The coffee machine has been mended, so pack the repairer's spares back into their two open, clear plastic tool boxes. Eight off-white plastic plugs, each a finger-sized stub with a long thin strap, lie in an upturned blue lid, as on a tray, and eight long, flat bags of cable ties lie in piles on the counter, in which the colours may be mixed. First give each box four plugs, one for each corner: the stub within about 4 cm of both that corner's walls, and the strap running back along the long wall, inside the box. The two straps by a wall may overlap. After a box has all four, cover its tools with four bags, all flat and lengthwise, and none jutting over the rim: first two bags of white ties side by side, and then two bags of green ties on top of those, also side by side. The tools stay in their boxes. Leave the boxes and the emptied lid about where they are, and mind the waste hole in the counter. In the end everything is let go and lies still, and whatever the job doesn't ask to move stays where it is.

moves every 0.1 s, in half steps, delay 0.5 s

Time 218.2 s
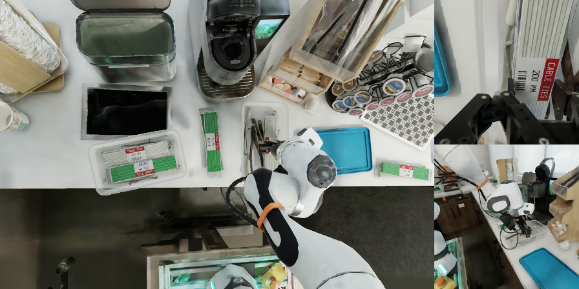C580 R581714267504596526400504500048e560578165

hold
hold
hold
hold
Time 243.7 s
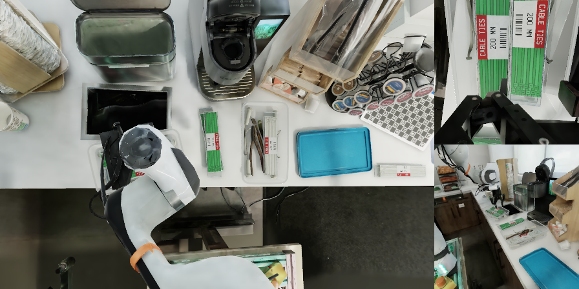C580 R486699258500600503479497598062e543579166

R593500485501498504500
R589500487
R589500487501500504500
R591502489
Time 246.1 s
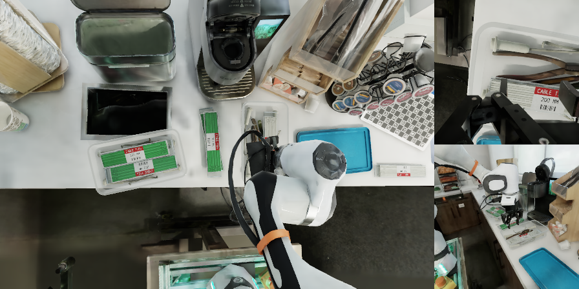C580 R571699251500600501487499599062e556574148

R603510507
R599512509499498498500
R602512510
R604512509
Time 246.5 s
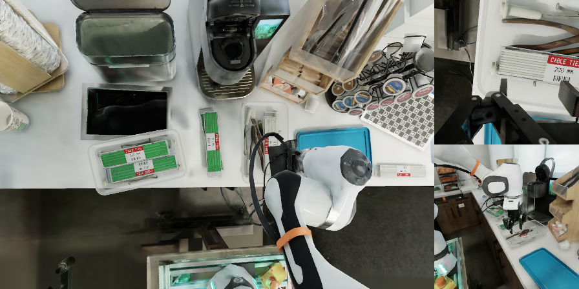C580 R586699249500600502489498599062e558575148

R599512509
R601514508497498499500
R603514507
R598514508
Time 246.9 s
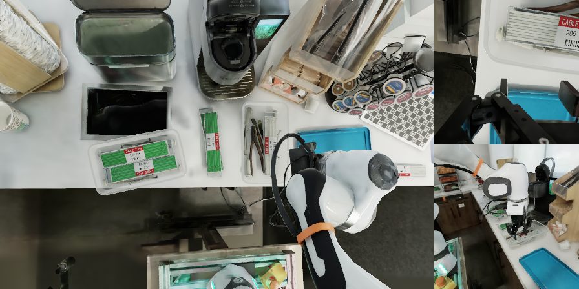C580 R598698248500600502490498599062e560575150

R599512509
R599512509495498503500
R595512507
R598512508496500505500
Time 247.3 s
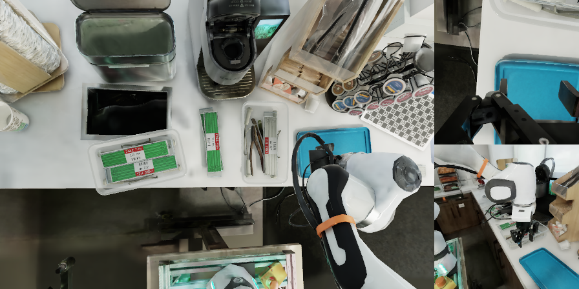C580 R612699247501600503491497600062e562576154

R600514507
R598514508
R600514507497498502500
R601514508
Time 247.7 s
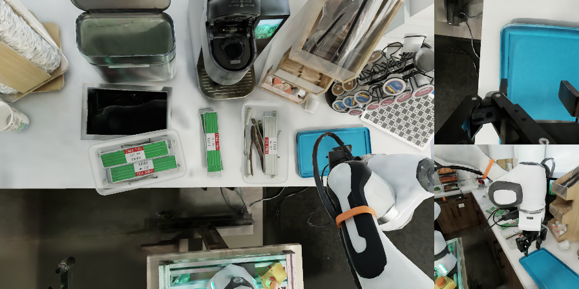C580 R627699246502600502491498600062e566577158

R596514509497498502500
R598514508
R601514508496498505500
R598514508
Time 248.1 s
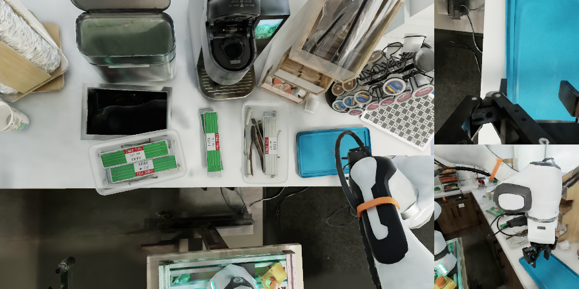C580 R641699246501600502493498600062e570579164

R604514509498498504500
R604516509
R601516508498498504500
R602518510
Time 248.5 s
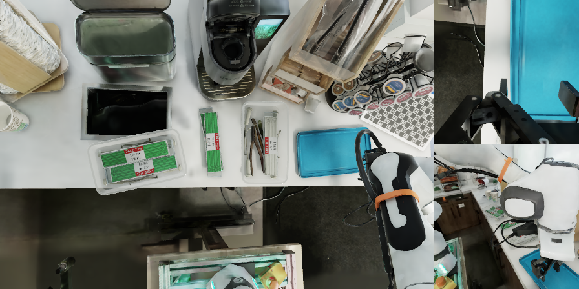C580 R654699245502600502494498600062e575583169

R605518511498498504500
R602518510
R605518511498498504500
R606518509
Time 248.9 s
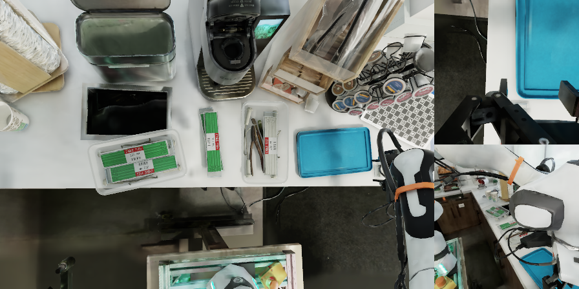C580 R670698244502600502496498600062e582588175

R605518511498498504500
R605524511
R603530512499498503500
R597534513
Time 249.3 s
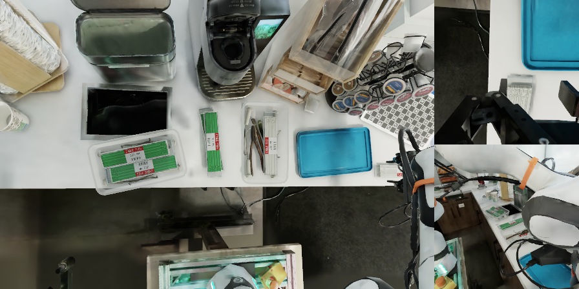C580 R682699243502600502497499600062e588593179

R576532515
R563536516
R551538517499496503500
R544538517
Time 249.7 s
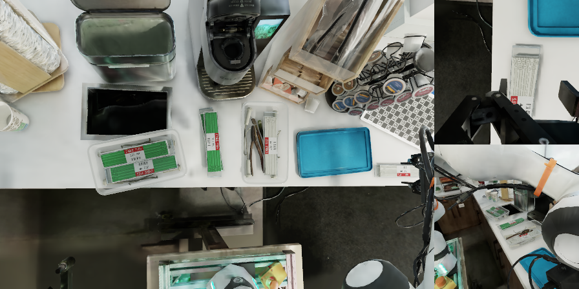C580 R696699242501600501499499600062e596600182

R539538515
R533534514
R528532513
R525528512502496503500
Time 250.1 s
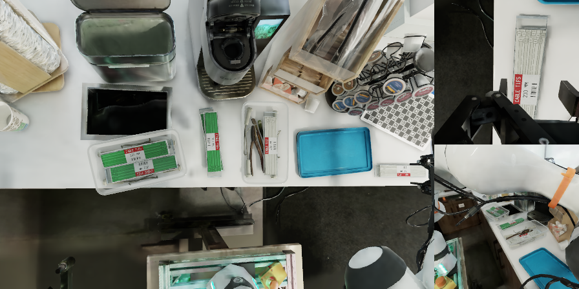C580 R706701241502600500500500600062e603609185

R523528514503496505500
R522526512503496505500
R519526511503496505500
R515524512502496503500
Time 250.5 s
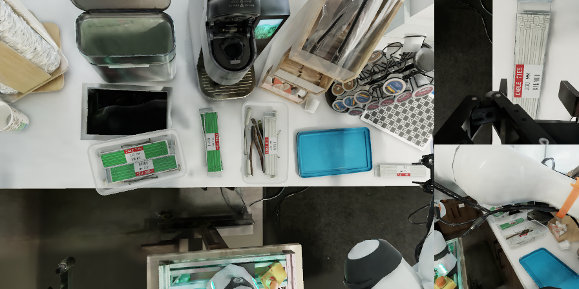C580 R711704242502600499500501600062e606614186

R509522513502496503500
R504518514502496503500
R503516512503496505500
R502516511503496505500
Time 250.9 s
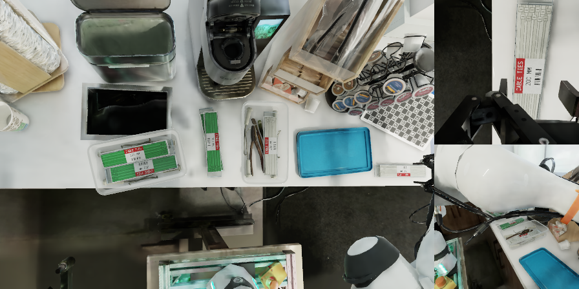C580 R714706242502600499500501600062e609618186

R501516509503496505500
R503516508
R503512505
R502506503
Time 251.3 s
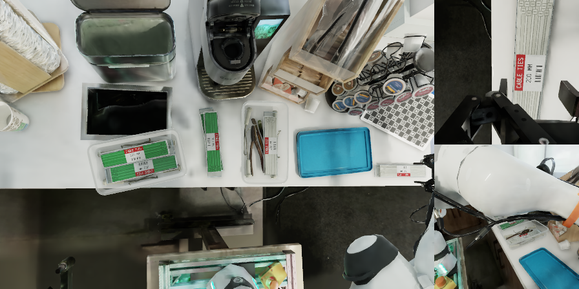C580 R715707242502600499500501600062e610620186

hold
hold
R498496501
hold
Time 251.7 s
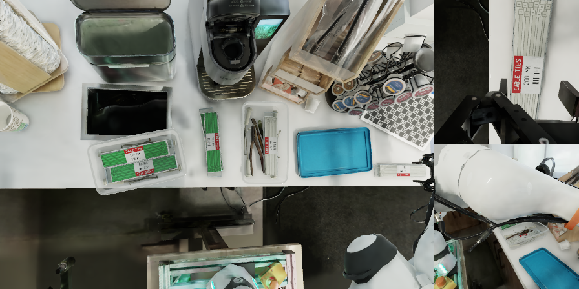C580 R715708243500600500499500600062e611621186

hold
hold
hold
hold
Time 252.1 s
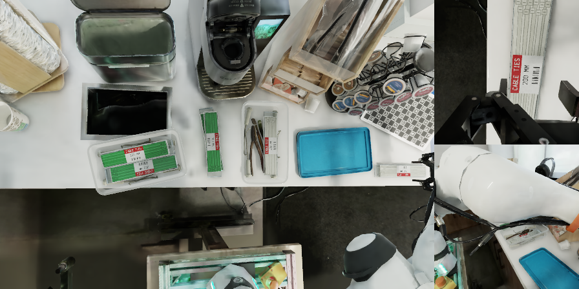C580 R716709243500600501498499600062e612623186

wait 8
R499520496
R501538494
R502540496
R507544500501502497500
R512540504
R513536506
R513532506
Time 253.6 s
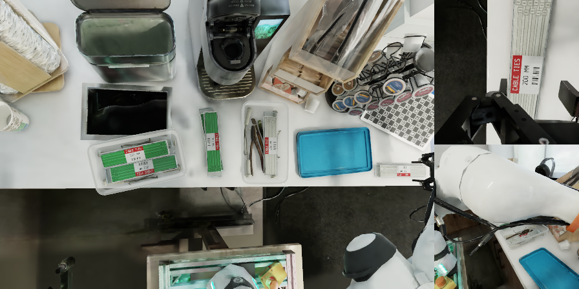C580 R715709243499600500499500600062e612623186

R513528506
R513526506
R513520506
R512522507
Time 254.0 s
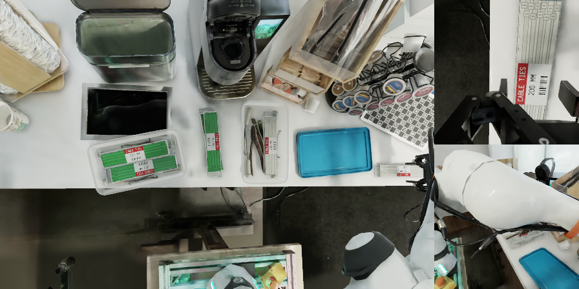C580 R714715242498600499499501600062e612624187

R512522507
R512520507
R513516506
R513510506
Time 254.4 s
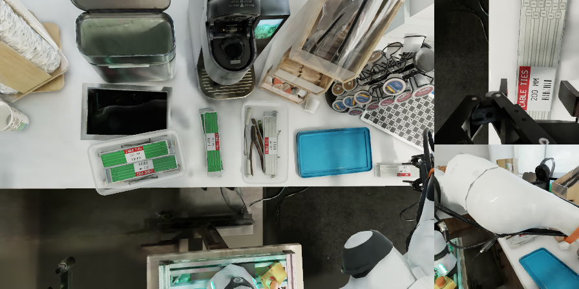C580 R715718242498600499499501600062e613626187

R513508506
R513506506
R513506506
R510506505
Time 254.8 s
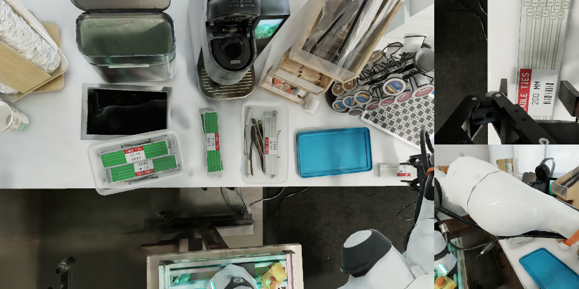C580 R714721242498600499500501600062e613626187

R507504503
R504502502
R501500502500500500460
R501498502500500500460
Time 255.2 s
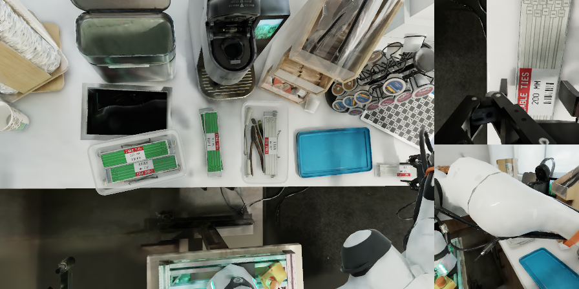C580 R715721242499600500500500600062e613627187

R501498502500500500460
R500498500500500500460
R500498500500500500460
R500498500500500500460
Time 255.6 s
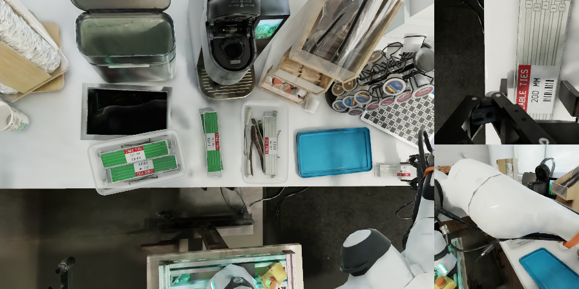C580 R716722242500600500500500600061e613627187

R500480500
R500460500
R500418500500490500490
R496380498499482503490
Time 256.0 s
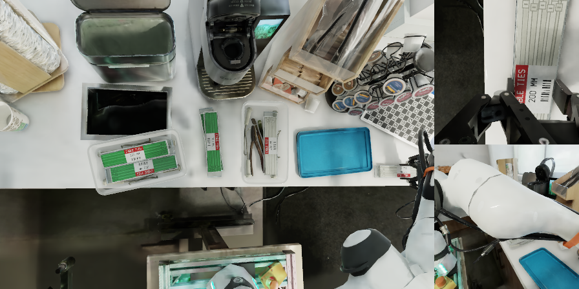C580 R716722242500600500500500600049e613627187

R467368497499472503490
R441370498497466502490
R412408497497464502490
R387444499495466503490
R375474498493468504490
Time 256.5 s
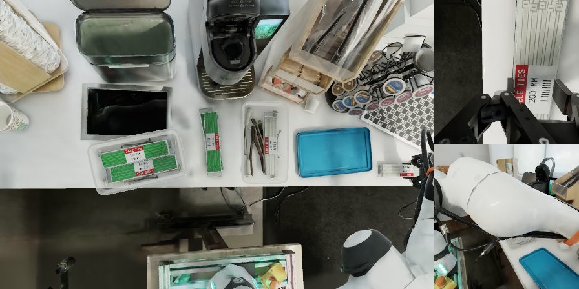C580 R717718244501600502498498600049e613626187

R375490495494468502490
R376496493496470501490
R378494489497470499490
R378490489497470499490
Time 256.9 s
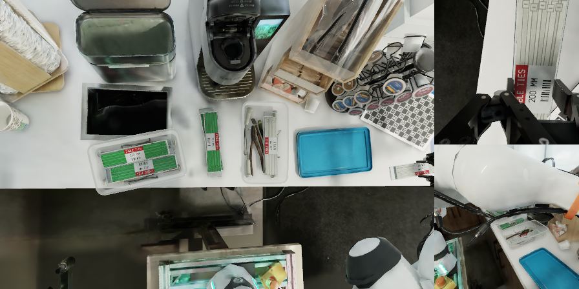C580 R713701246501600504482496598049e609617185

R380488488497468499490
R380488488497468499490
R383488488497470499490
R384490487499470498490
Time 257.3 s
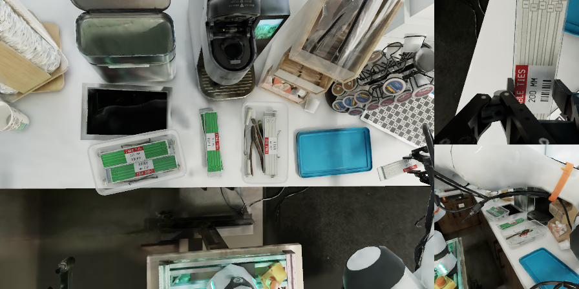C580 R698700250499600503468497595049e600606185

R385490489499470498490
R387490488499468498490
R387490488499468498490
R390488488499470498490
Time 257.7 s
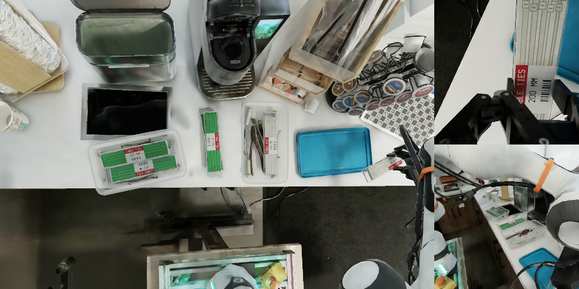C580 R683700252498600503454497589049e592598182

R390490488498470497490
R391490490499470496490
R391490490499468496490
R392490489501468497490
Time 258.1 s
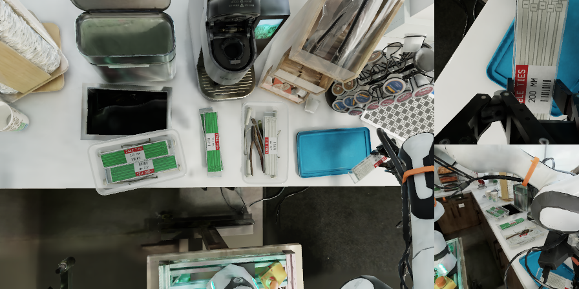C580 R668700255497600503441496581049e586592179

R394490488499468498490
R397492488499470498490
R398492490501470497490
R398492490499470496490
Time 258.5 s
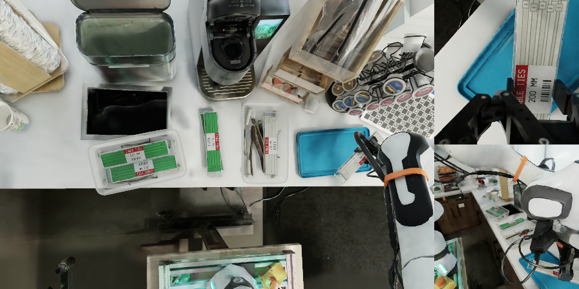C580 R651700257497600503429496570049e579587175

R398492490499470496490
R398492490499468496490
R401492491501468497490
R404492491501468497490
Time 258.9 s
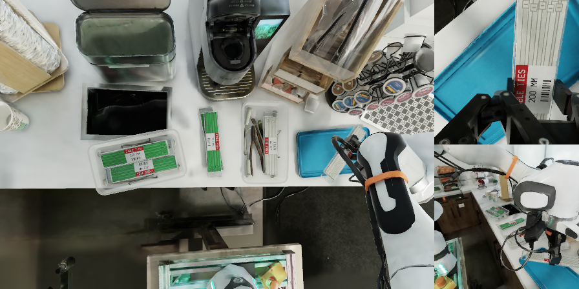C580 R638699259495600503420495560049e574584172

R405492490501470497490
R404494491501470497490
R404494491499470496490
R405494493499468496490
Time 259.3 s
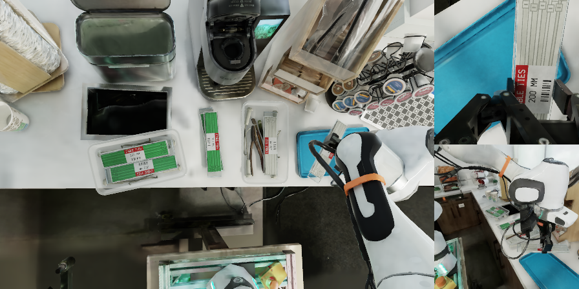C580 R623699262495600502412494547049e570581169

R406494492499468496490
R407494493501470497490
R409494492501470497490
R410494494501470497490
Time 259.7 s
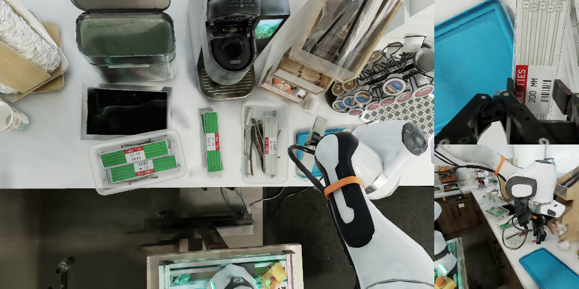C580 R609699264494600502406493534049e566580167

R409494495501470497490
R409496495501472497490
R409498495501476497490
R413508495502484496490
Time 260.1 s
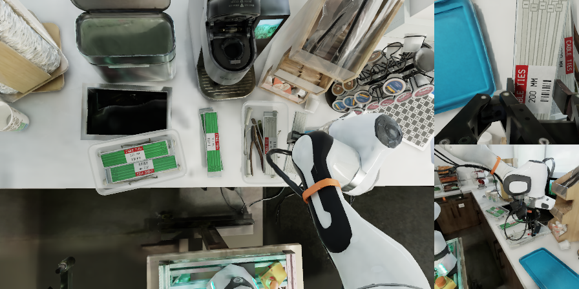C580 R594699266493600501402493519049e563579166

R420518495502490496490
R446518490
R472532487
R494544487
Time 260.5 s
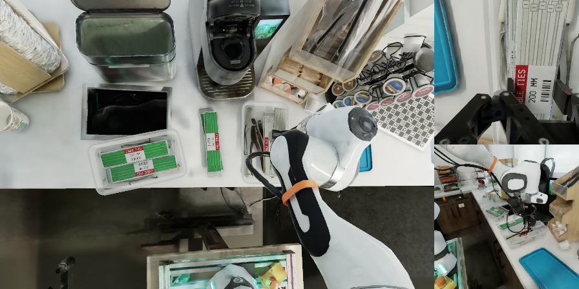C580 R579699268492600500400492505049e560578166

R504552488
R505542490
R503538491
R503532491
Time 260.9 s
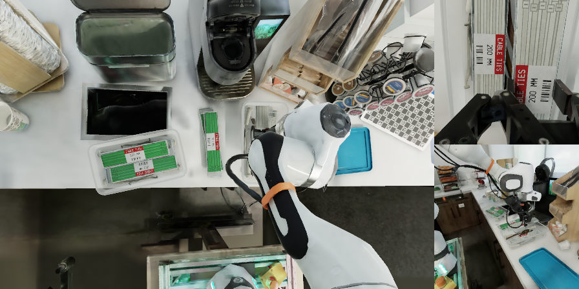C580 R567701270493600500400493498049e558578166

R503528491
R505526490
R505520490
R503520491
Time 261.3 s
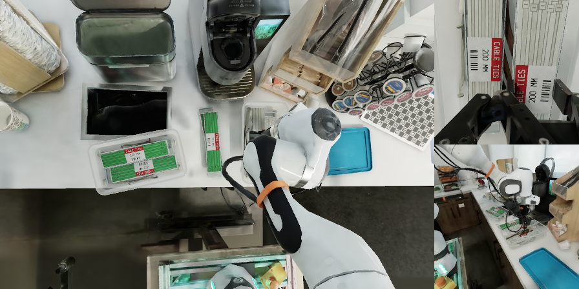C580 R567708269493600501400493498049e558579169

R502520489
R502522489
R502520489
R502516489
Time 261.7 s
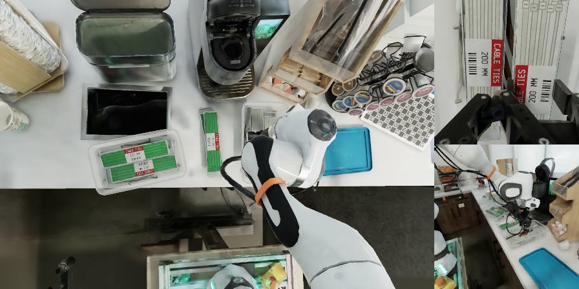C580 R567711269493600501400493499049e559580171

R501510490
R501506490
R501504490
R501504490
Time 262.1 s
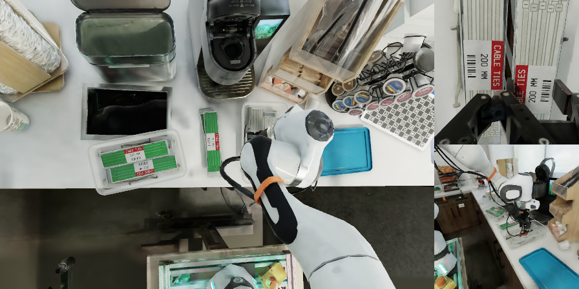C580 R567713269493600501400493499049e559581172

R501504490
R501502490
R503500493
R503498493
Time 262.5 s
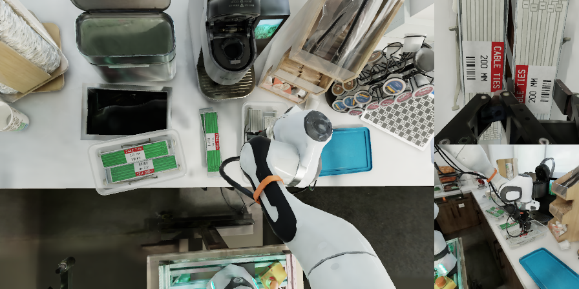C580 R567714269493600501400493499049e559581173

R503498493
R503498493
R501498494
hold
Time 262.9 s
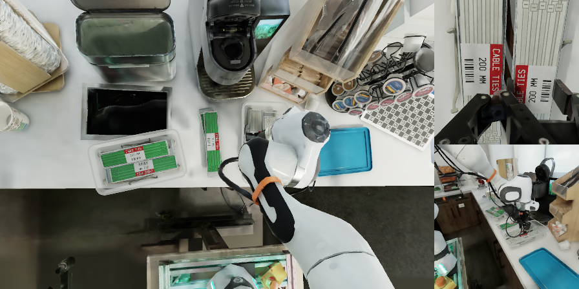C580 R567715269494600501400494499049e559581173

hold
hold
hold
hold
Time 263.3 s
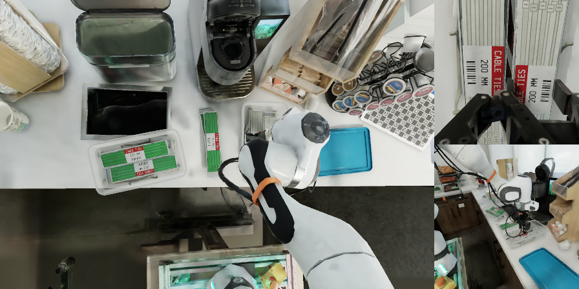C580 R567715268494600501400494500049e559581172

hold
hold
hold
hold
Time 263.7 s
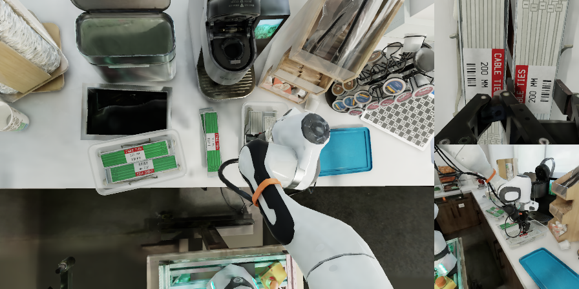C580 R567715267494600500400494500049e559581172

hold
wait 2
R499498503500500500514
hold
hold
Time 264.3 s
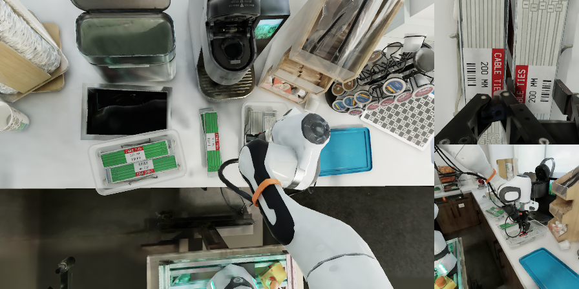C580 R567715267494600500400494500049e559581172

R499500503500500500496
R500502500498500501490
R500502500498500501493
hold
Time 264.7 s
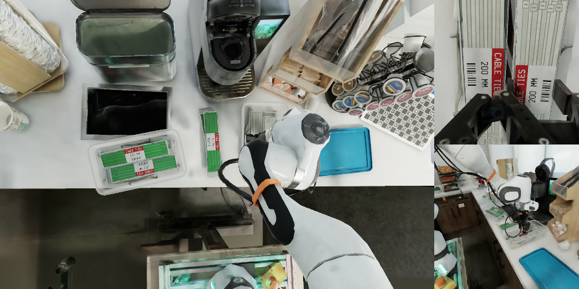C580 R567715267494600501400494500052e559581172

hold
hold
R493458500
R487414499499500498500
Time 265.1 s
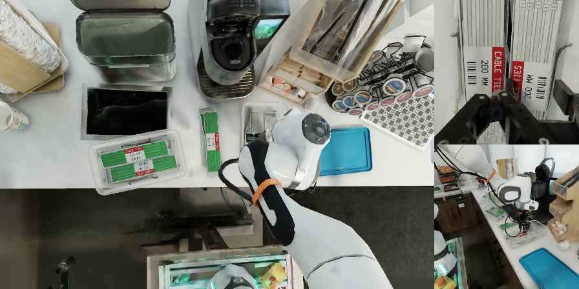C580 R567714268494600501400494500052e559581171

R461406499499498498509
R436412494501496497509
R440444489501496497507
R431472485499496496500
R426492486499496496500
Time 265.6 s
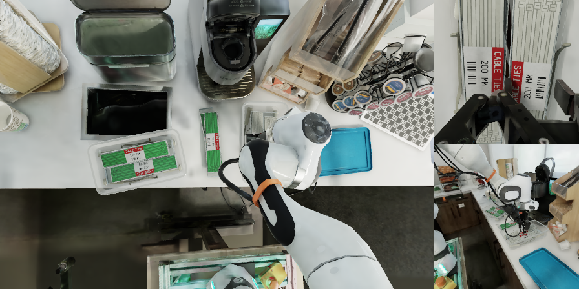C580 R567712268494600500400494499053e558580171

R417506482498496494500
R410510482500496493500
R437508484
R444510487
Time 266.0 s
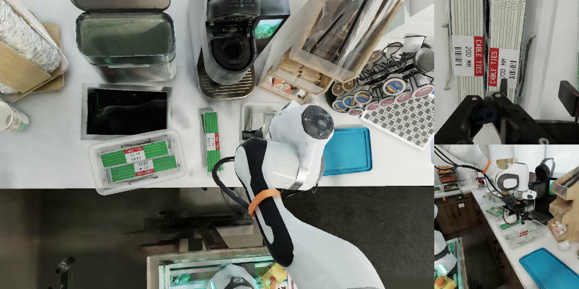C580 R559700268494600500400494497062e556578164

R452512488
R453514490503498498500
R463512495
R467514497
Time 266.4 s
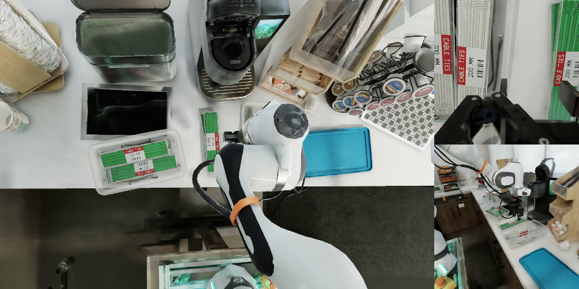C580 R547700267497600499400497494062e553577163

R473518499
R474520500
R477522501503500498500
R478522503
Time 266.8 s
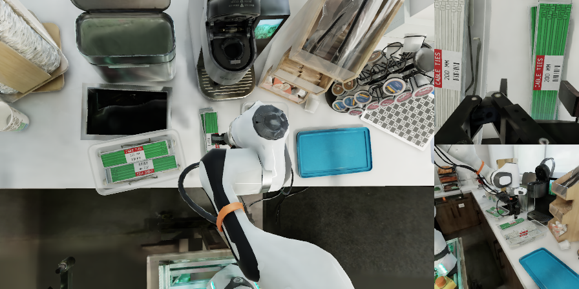C580 R539701266498600498400498493062e552577163

R478522503
R478522503
R479520504503500498500
R483518504
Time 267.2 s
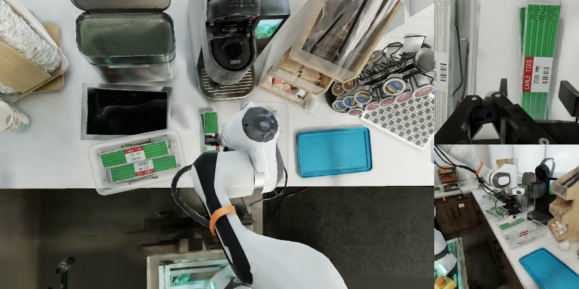C580 R535702265498600498400498492062e551578163

R489514505
R492512505
R494512506
R494512506
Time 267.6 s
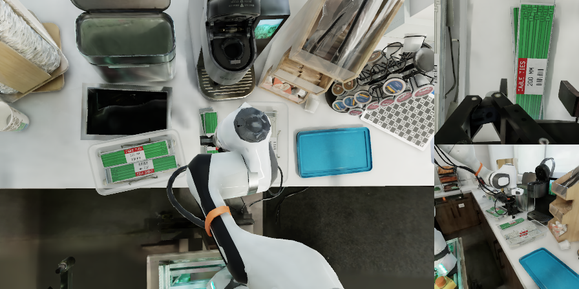C580 R532703264499600498400499492062e551578164

R494512506
R495510503
R497508502
hold
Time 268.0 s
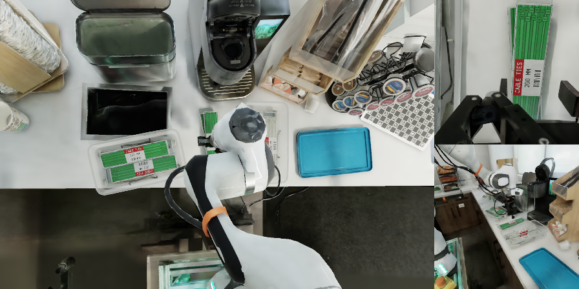C580 R531704264500600498400499492062e551578165

hold
hold
hold
hold
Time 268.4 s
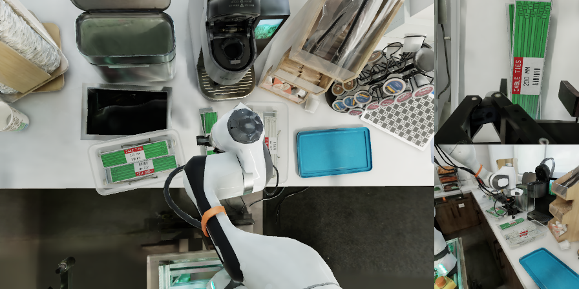C580 R531705265500600499400500492062e550578166

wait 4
R502518503
R502534506
R500538507
R499544506
R499542506
R499538506
R501532504
